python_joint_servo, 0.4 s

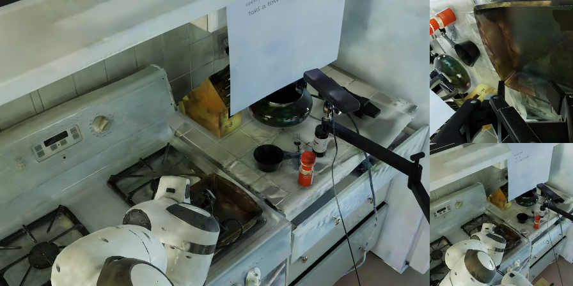R joints 86 44 -101 -161 -29 182 33, 437 -228 158, 30 -70 -65, 28 72 -64, 52. Camera -201 274 1095, 57 -49 -66, -66 -75 -1
arm.servo_j([1.501, 0.767, -1.766, -2.812, -0.505, 3.183, 0.574])
arm.gripper.move(0.052)

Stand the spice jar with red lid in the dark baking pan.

arm.servo_j([0.962, 0.983, -1.450, -2.675, -0.232, 3.400, 0.886])
arm.gripper.move(0.062)
